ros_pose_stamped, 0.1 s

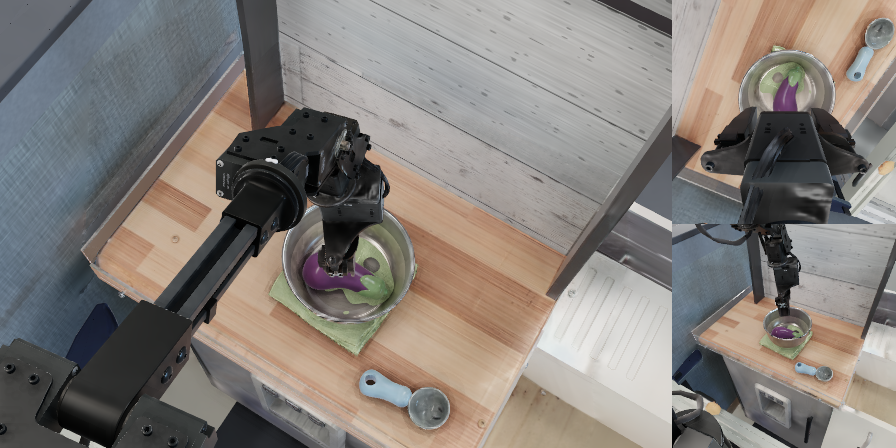R 316 38 113, 4 -8 -100, -87 -48 0, 51. Camera 80 -108 778, 33 21 -92, 54 -84 0
pose: {position: {x: 0.3158, y: 0.0384, z: 0.1134}, orientation: {x: 0.861, y: -0.507, z: 0.037, w: 0.022}}
gripper: {position: 0.0513}

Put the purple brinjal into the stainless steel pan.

finished: true
